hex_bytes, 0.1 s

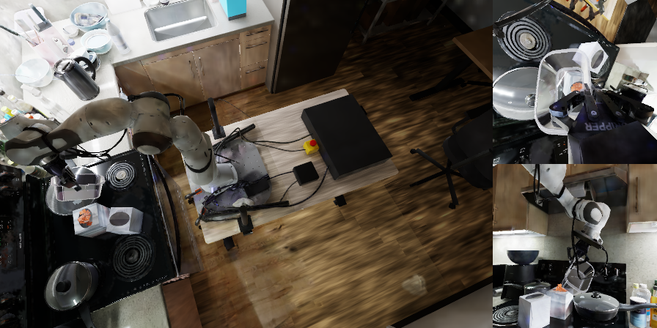R -730 977 290, 21 88 -43, 53 -47 -71, 8. Camera 1254, 0 93 38, 100 0 0

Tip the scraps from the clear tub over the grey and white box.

81F7A080882682782BFEF
